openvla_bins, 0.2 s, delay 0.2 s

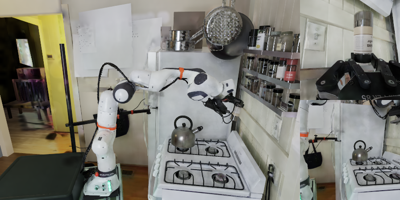R 516 24 1143, 78 38 49, -42 -26 87, 42. Camera 795, 0 -96 -28

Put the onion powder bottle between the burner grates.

130 156 156 135 117 115 8
